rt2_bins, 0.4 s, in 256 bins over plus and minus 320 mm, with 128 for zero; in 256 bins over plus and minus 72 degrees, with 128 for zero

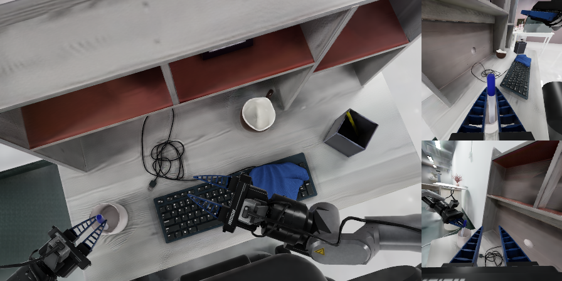R 275 -11 294, 60 80 0, 79 -58 20, 35. L 282 240 149, 49 -84 -24, -87 -50 0, 16. Camera 200 -18 1065, 21 -7 -98, -30 -95 0

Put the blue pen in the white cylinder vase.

0 128 128 128 128 128 128 165 128 128 120 128 128 128 255
